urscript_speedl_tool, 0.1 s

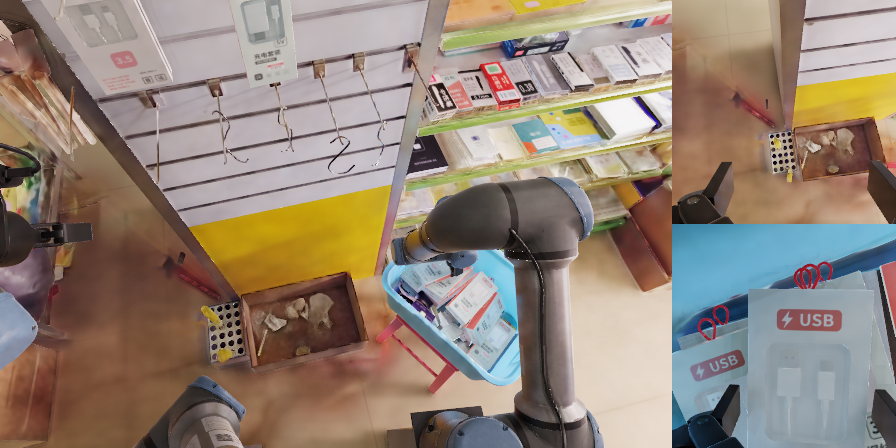R 367 1269 499, 18 97 -17, 40 -23 -89, 88. L -444 591 286, -4 88 48, 100 -1 10, 88. Camera 1869, 0 89 46, 100 0 0

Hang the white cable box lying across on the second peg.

speedl(in_tool([0.001, -0.003, -0.003, 0.00, 0.00, 0.00]), a=5) # right
rq_move(33) # right
speedl(in_tool([0.000, 0.000, 0.000, 0.00, 0.00, 0.00]), a=5) # left
rq_move(0) # left
